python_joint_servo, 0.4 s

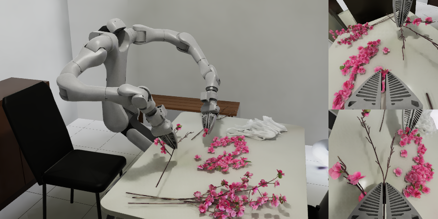R joints -108 -69 13 -115 0 -7 61, 447 -294 88, 34 41 -85, 93 0 37, 5. L joints -2 36 123 -78 -50 -12 -30, 557 -66 89, 11 -74 -67, -95 12 -28, 9. Camera 908 -1736 831, -32 88 -34, 94 34 0
right.servo_j([-1.877, -1.199, 0.229, -2.004, 0.000, -0.123, 1.069])
right.gripper.move(0.005)
left.servo_j([-0.031, 0.623, 2.141, -1.364, -0.871, -0.204, -0.518])
left.gripper.move(0.009)

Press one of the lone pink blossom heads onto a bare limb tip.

right.gripper.move(0.004)
left.servo_j([0.022, 0.671, 2.127, -1.344, -0.767, -0.343, -0.519])
left.gripper.move(0.005)
